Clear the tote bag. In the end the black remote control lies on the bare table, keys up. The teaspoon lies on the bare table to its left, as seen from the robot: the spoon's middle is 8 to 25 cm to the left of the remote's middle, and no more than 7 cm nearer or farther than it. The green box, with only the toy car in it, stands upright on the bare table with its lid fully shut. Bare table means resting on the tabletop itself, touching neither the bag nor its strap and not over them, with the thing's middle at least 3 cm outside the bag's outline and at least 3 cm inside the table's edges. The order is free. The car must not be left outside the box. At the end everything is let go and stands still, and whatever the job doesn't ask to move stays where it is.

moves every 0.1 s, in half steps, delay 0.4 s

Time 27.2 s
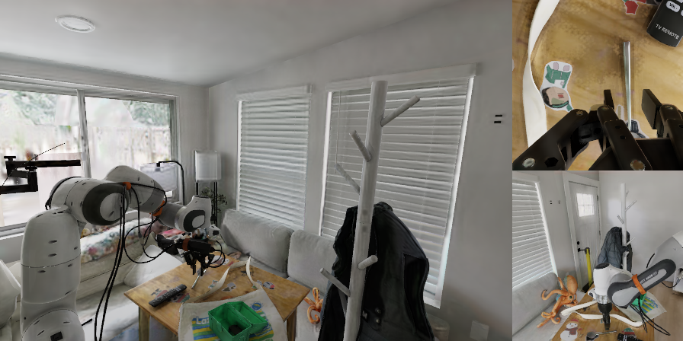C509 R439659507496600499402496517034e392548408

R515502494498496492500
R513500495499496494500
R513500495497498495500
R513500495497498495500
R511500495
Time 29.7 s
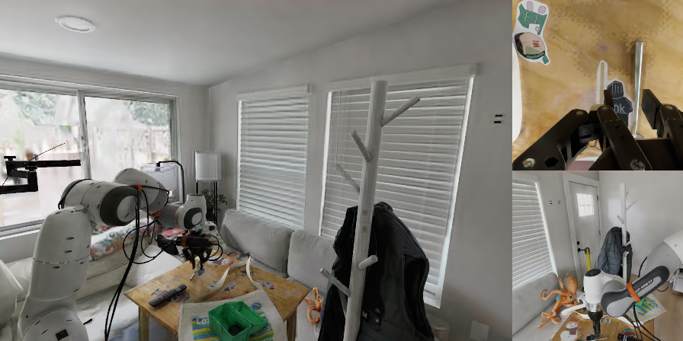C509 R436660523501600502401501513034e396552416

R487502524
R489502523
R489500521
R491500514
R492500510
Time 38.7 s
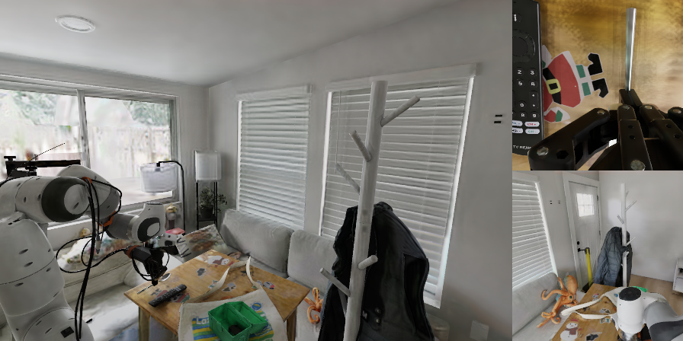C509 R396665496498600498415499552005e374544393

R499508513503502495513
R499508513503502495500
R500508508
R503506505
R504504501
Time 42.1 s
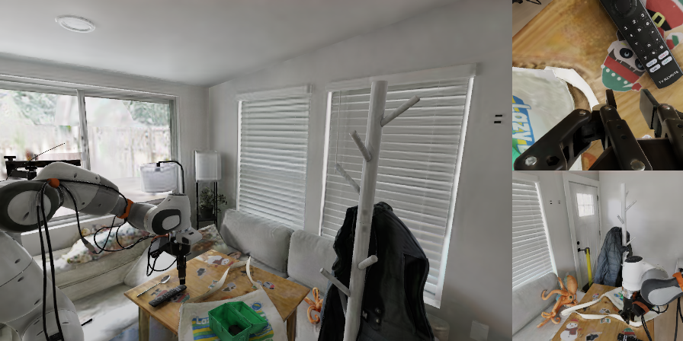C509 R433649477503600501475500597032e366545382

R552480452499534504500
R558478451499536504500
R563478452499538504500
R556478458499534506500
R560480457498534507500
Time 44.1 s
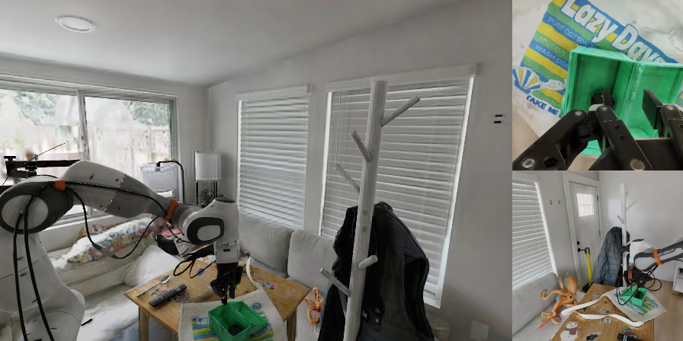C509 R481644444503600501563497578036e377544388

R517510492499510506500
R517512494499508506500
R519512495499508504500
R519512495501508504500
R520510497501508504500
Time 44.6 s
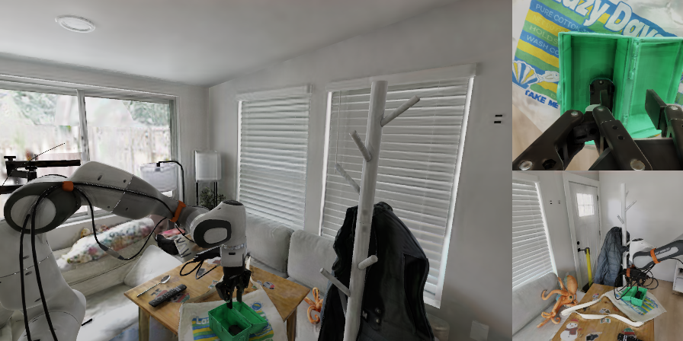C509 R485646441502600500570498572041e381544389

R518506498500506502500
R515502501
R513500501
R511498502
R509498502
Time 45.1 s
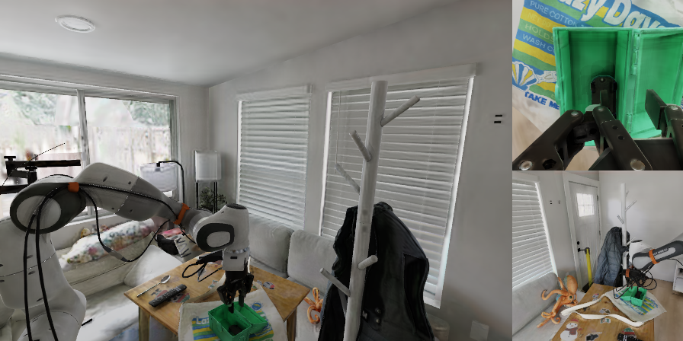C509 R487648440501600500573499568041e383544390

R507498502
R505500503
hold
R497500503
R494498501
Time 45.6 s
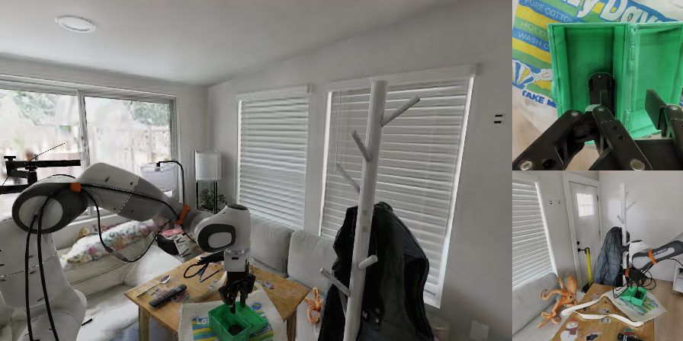C509 R488648440502600500574499567041e384544390

R494498499
R493498498
R495498497
R495498497
R498498499
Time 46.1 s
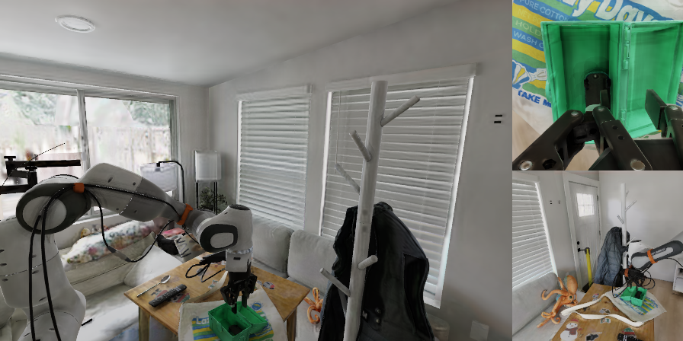C509 R489649440501600500574499567041e386544390

hold
hold
R500514502
R501530504
R501540504
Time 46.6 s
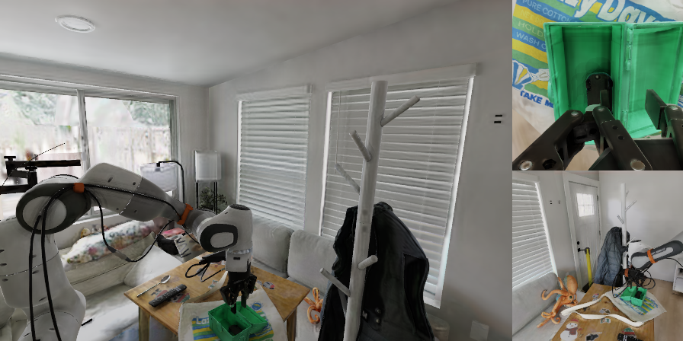C509 R489649440500600500574500567041e386544390

R503548503
R505544503
R505540503
R505528503503500497460
R505520503503500495460
R505514503503500495463
R505514503503500495474
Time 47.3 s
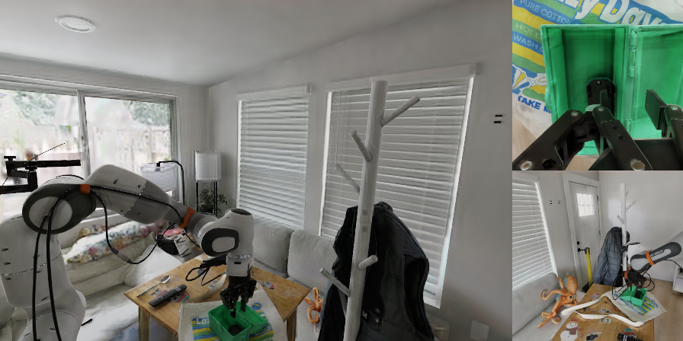C509 R488654440498600499574502568041e388544391

R502514501503500495484
R502514501503500495484
R502514501503500495484
R502512501
R500512500
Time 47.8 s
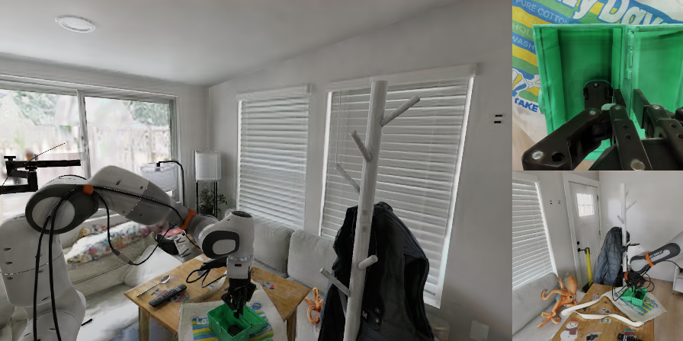C509 R488654440498600499574502568016e389544391

R500512500
R500512500
R500498500
R500482500
R500454500
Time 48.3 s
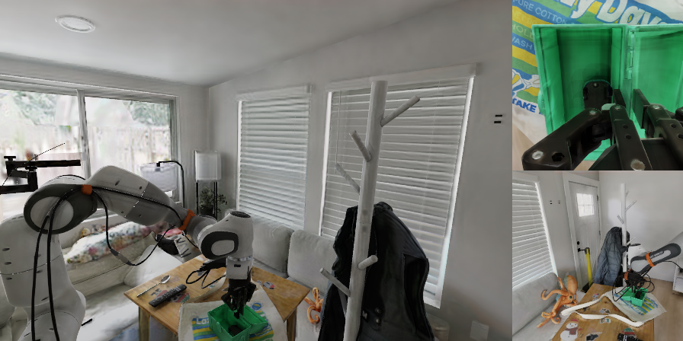C509 R489655441500600500574500568016e388544391

R500428500
R498418500
R496416499
R494434499
R492456500
R492472500499500506490
R492480500499500506490
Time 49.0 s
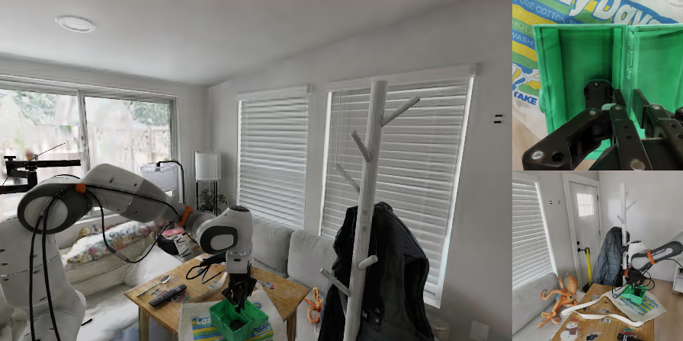C509 R490648441502600501574498567016e386544390

R494482499499500506490
R494480501
R497482503
R497488503
R499494502
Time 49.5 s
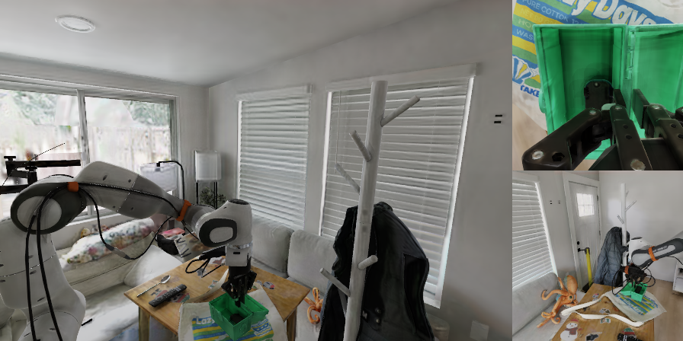C509 R489644440502600501574498567016e384544389

hold
hold
hold
hold
hold
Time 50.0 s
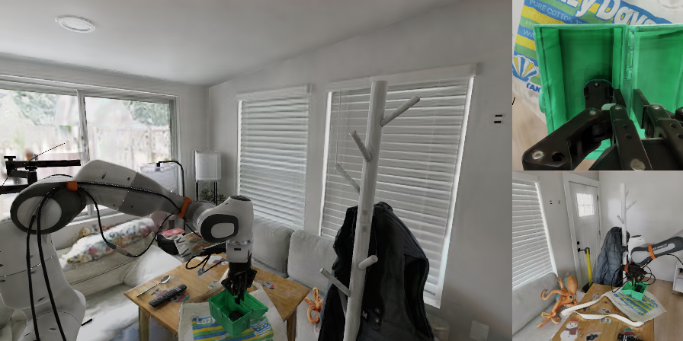C509 R489641440500600500574500567016e384544389

hold
R485500522500488500490
R469496542500478500490
R451492563500468500490
R442490574500464498490
R442486567500466498490
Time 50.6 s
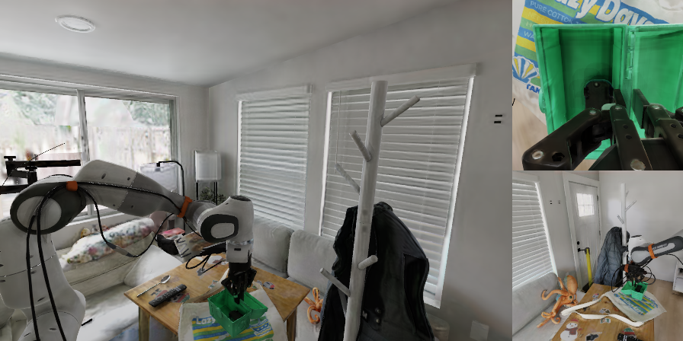C509 R489641441500600501573500568016e384544389

R442484565500464498490
R441486563500464498490
R446486558500466498490
R443488561500466498490
R442488565500464498490
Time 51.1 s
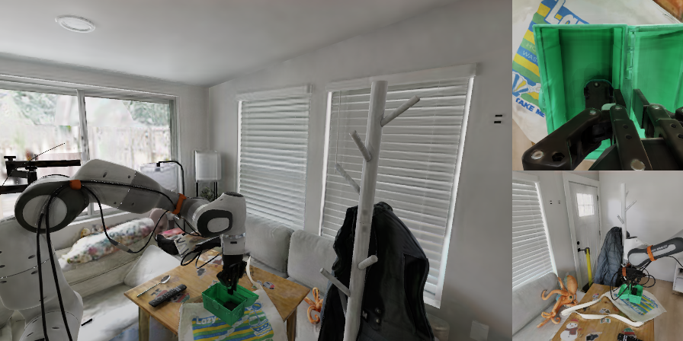C509 R480640454499600501556500583016e382544390

R447488560500466498490
R446488564500464498490
R446490566500464498490
R449490562500466498490
R448494566498464499490
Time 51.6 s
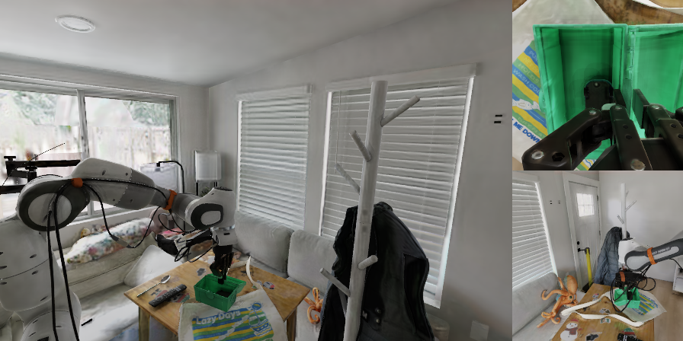C509 R469639467499600501536499593016e380544391

R449496570498464499490
R455498568498466499490
R453500571500464498490
R454502573500464498490
R457502568500466498490
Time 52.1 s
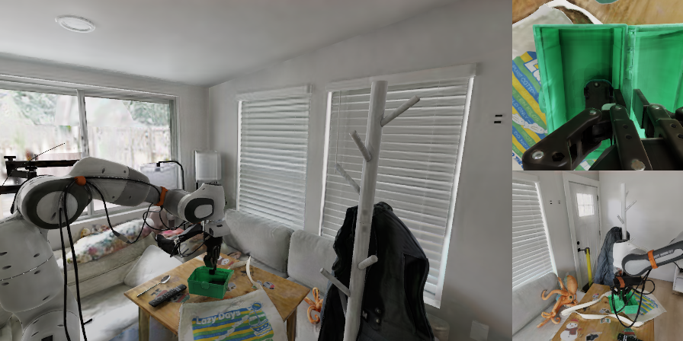C509 R458638480499600501513499599016e380544392

R456502572500464498490
R455502577500462498490
R460502573498466499490
R459504576498464499490
R459506576498462499490
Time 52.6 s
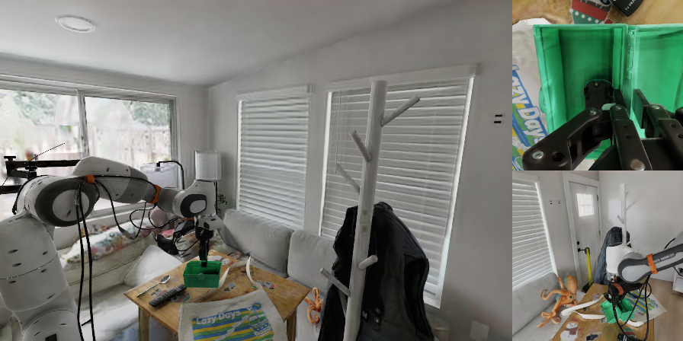C509 R449638491499600501492499600016e381544395

R461506571497464497490
R461508571497464495490
R460508573497462495490
R465506570497464495490
R464508572499464494490
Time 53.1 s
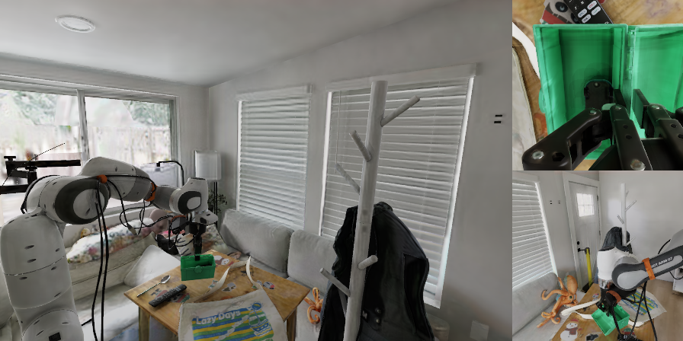C509 R438638505497600502469497595016e384545400

R462508575499462494490
R466508572499464494490
R462510575499464494490
R461512577499462494490
R464512572499464494490
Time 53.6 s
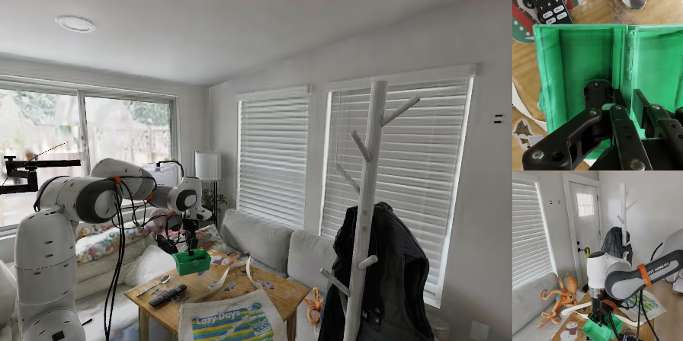C509 R427640519497600502446497584016e388547407

R467524568499462494490
R475534559499462494490
R483536549499466494490
R495538538499478494490
R503536528501486494490
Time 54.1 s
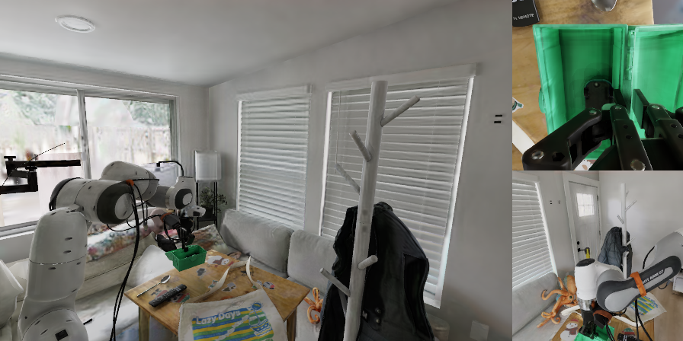C509 R418642532497600501428497569016e392551415

R507532521502492493490
R507522519504496493490
R506518517504496493490
R506516515504498493490
R506516515504498493490
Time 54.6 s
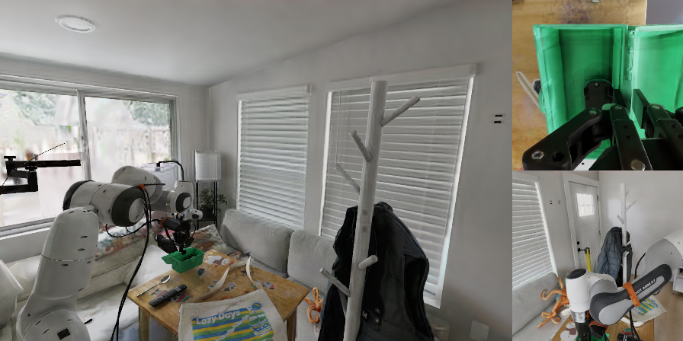C509 R414650536496600498419498559016e395554421

R508516515506498492490
R507518513506498492490
R507518511506498490490
R506518509504498491490
R506516507504498491519
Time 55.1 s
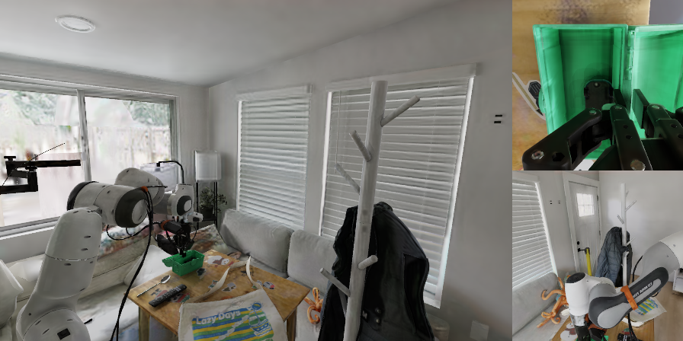C509 R414653537496600498419498559016e396555423

R506516507504498493519
R506514507504500493518
R506514507504500493509
R505512505504500493500
R505510505504500493500
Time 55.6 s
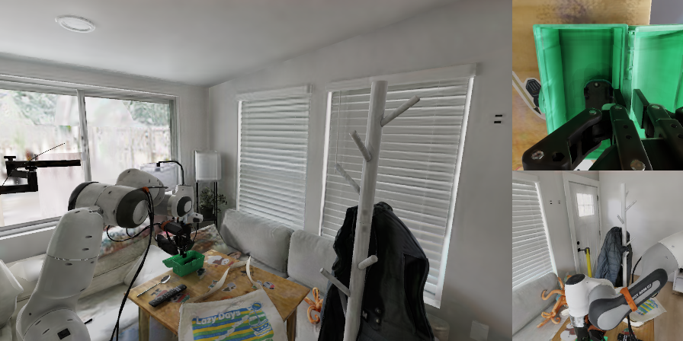C509 R415654537496600498419498558025e396555424

R503508503502500493500
R500506500
hold
hold
hold
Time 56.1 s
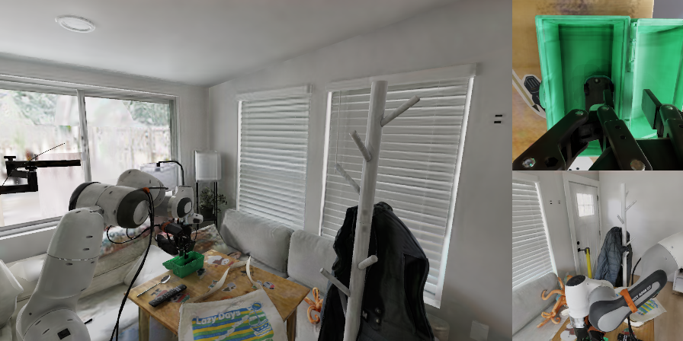C509 R415655538498600500418499557034e397556424

hold
R501498498
R501498498
hold
hold
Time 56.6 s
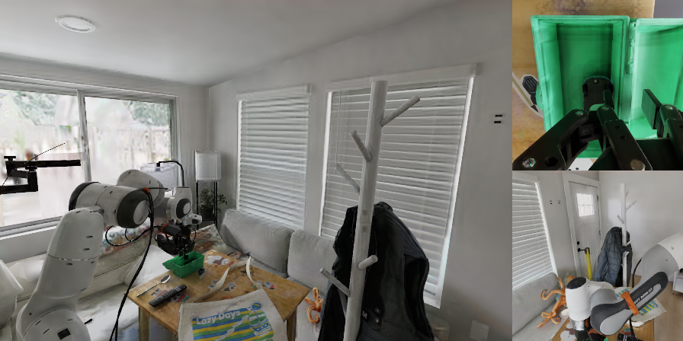C509 R415656538500600500418500558034e396555424

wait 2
R500470498
R500440498
R480436509490500486500
R459442518479500474500
R438464531471502464500
R426486544466502461500
R432512551466502461500
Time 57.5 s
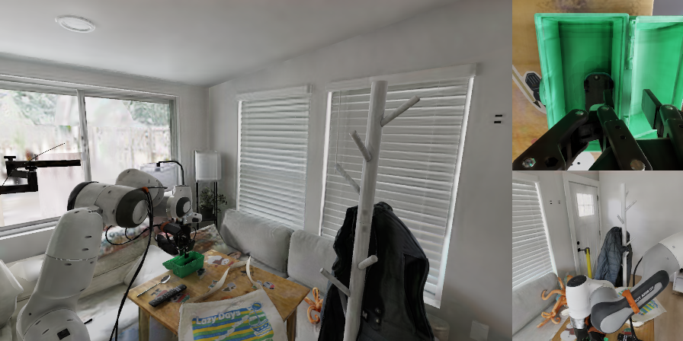C509 R416651538502600500418501558034e395556425

R445530554464504461500
R463554552464506459500
R473572550464506459500
R492582535466506463500
R507582519472506468500
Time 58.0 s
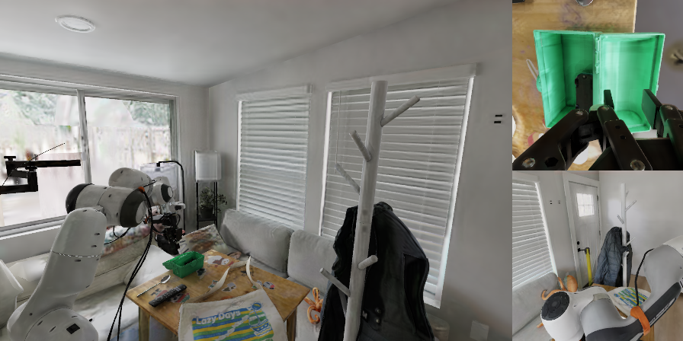C509 R402646541529594483423533554034e389562434

R516570508475506473500
R517544502481506480500
R518526498487504487500
R515516494489504490500
R514512490489504490500
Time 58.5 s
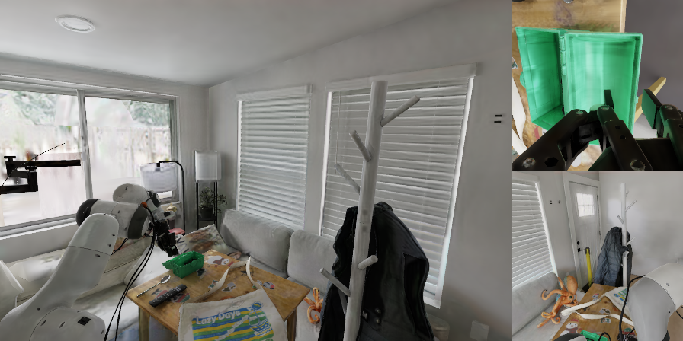C509 R400659545550580467434560546034e383577451

R510510489491502490500
R508514490492502492500
R505516488492502492500
R507516486490502492500
R507516486490500492500
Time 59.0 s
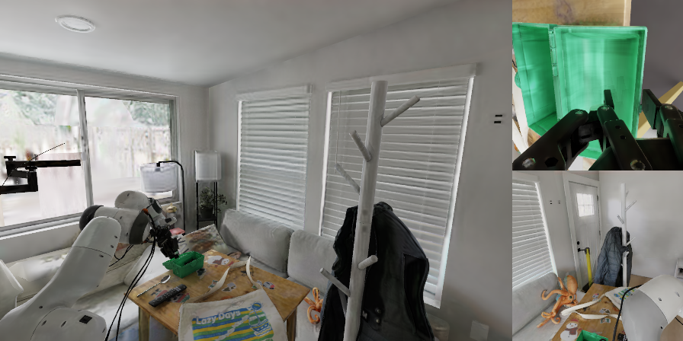C509 R405664544554575463439566544034e382583455

R503512487492500492500
R499508488492500494500
R498504490492500494500
R498502490493500496500
R498502490493500496500
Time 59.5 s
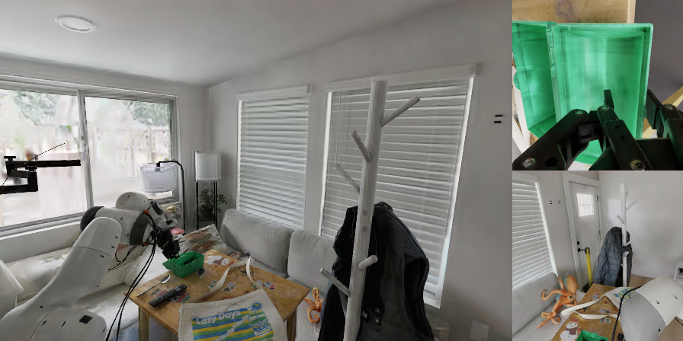C509 R407666544555574461440568543034e382584456

R498504490493500496500
R496504493495500495500
R495504497
hold
hold
R503498503
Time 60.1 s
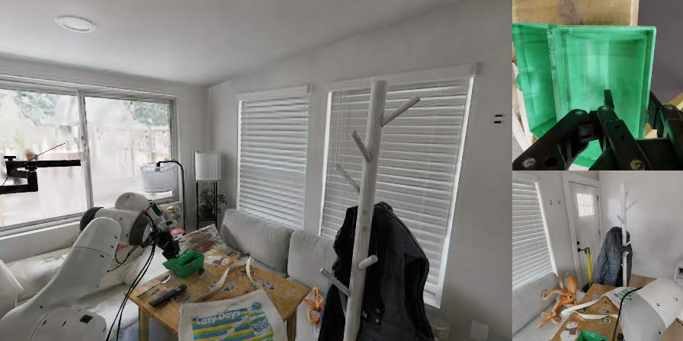C509 R407666542557571460442570542034e381585456

R501498504
hold
hold
hold
hold
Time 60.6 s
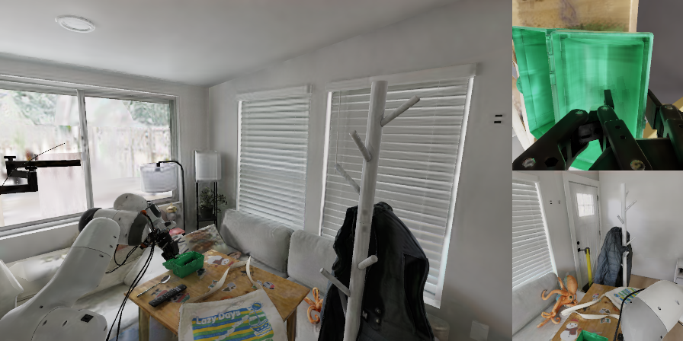C509 R406666542558570459443571541034e380585457

hold
hold
hold
hold
R498490499
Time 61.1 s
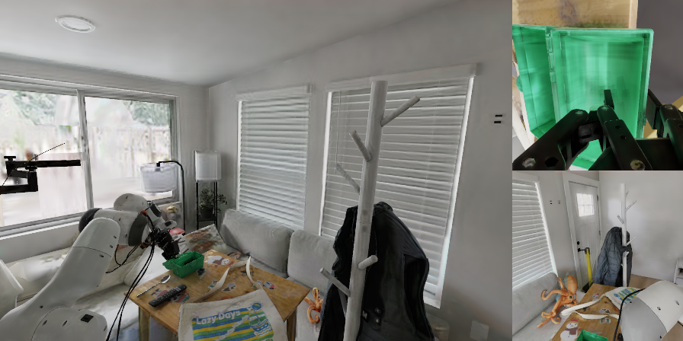C509 R406666543558571459443571542034e380586457

R498482500499500502500
R491460504
R485440508
R485424508500502502510
R487416505500502502510
R498414499500500502513
R506414492500500502506
R519416483500500502509
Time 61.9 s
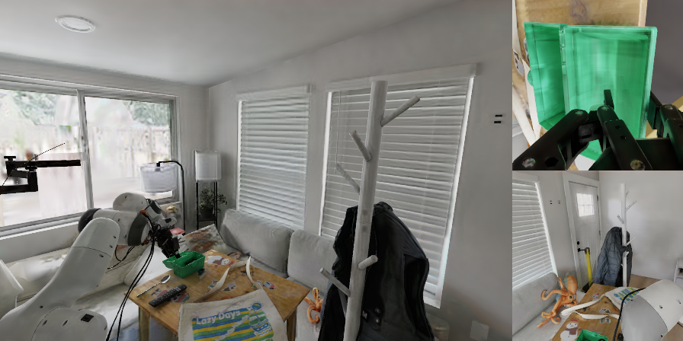C509 R406659543558570458443571541037e379585457

R527416477
R538426470509500510506
R547434464514500517500
R551450457522500530500
R550462453528498539500
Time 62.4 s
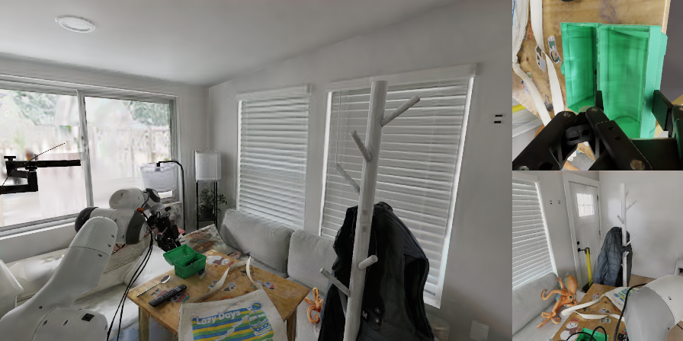C509 R406644543557571458442571541056e379582454

R546476450533498542500
R540486445535498541500
R535496440535498541500
R530504437535500541500
R530510437535500541500
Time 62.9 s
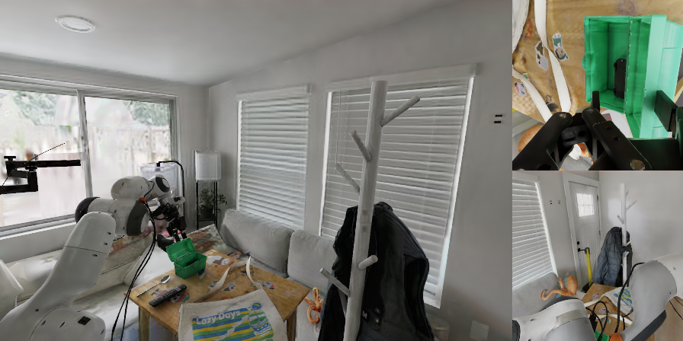C509 R414635541544583466432556548056e385571446

R530512437535500541500
R538516433534502539500
R545520430534502537500
R555524427524502525500
R562524423518504514500
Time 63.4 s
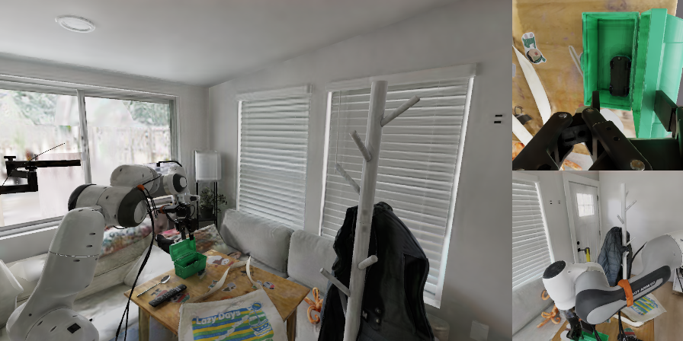C509 R422633536516598485420522556056e392557428

R557504431512504505506
R549484437509504502506
R532450453508504498512
R516426465506504499508
R504442472504504499505
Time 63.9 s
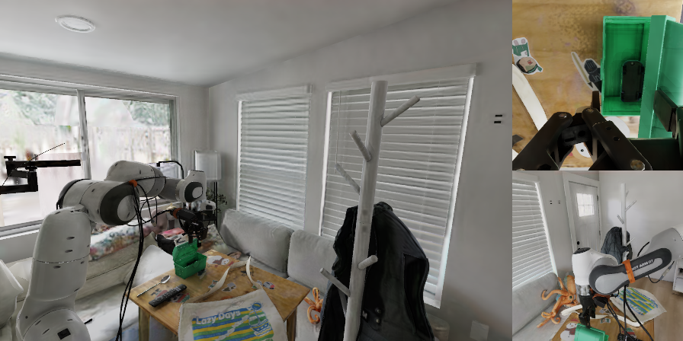C509 R433635526494600500418496557058e394551415

R499462478
R500484482
R503498485
R503502485
R503502487
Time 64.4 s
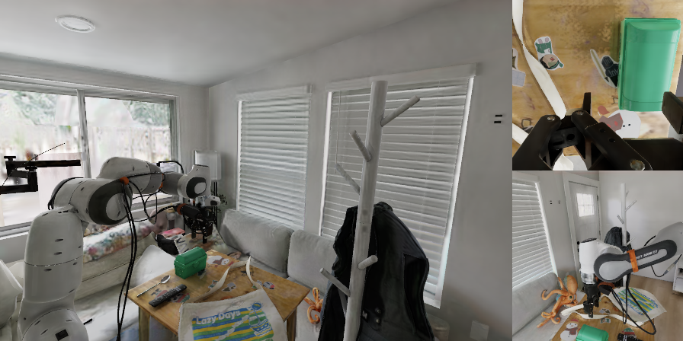C509 R437625522496600503418495557070e392549410

R503502487
R503502487
R500502490
R498500492
R497500495
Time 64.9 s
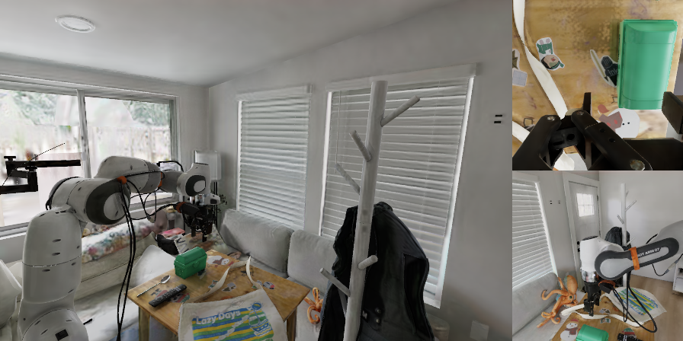C509 R437625522495600503419494558070e391548409

hold
hold
hold
R501502506
R501502506
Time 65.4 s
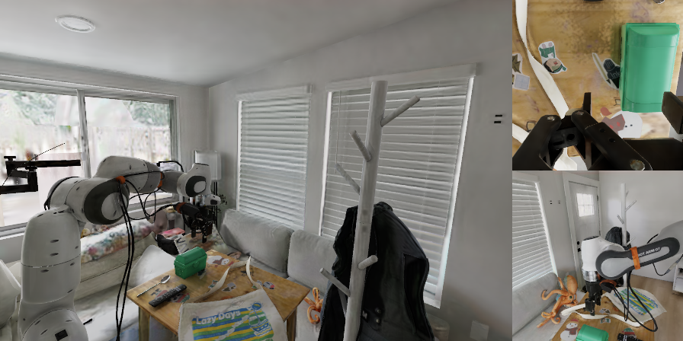C509 R437625520495600503419494559070e391548409

R501502506
R503500505
R501500506
R501502504
R501502504
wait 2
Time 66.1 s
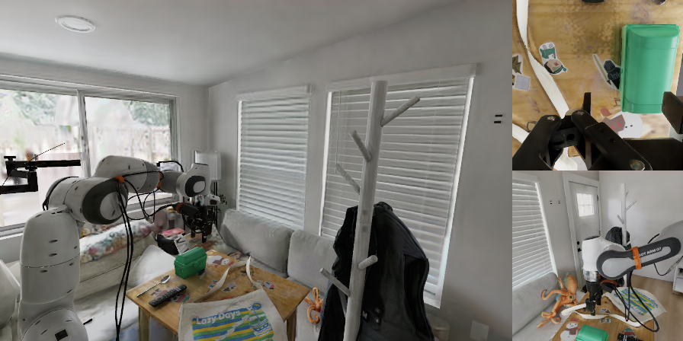C509 R437625520495600503419494559070e390548408

hold
hold
hold
hold
hold
